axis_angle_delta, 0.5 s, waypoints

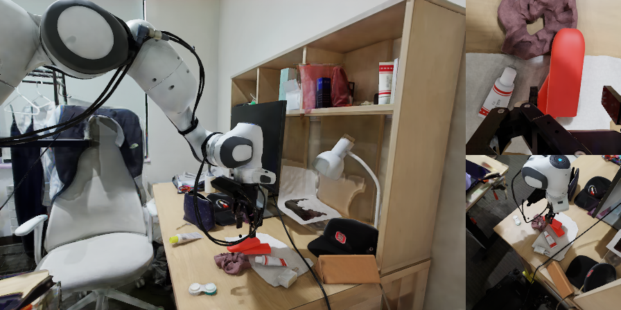R 668 47 78, 0 0 -100, 2 100 0, 69. Camera 240 -503 426, 55 82 -14, 83 -56 2

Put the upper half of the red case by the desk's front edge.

position: 0.5 0.0 -3.2; rotation: -0.08 -0.08 -0.99 3.0; gripper: 6.9
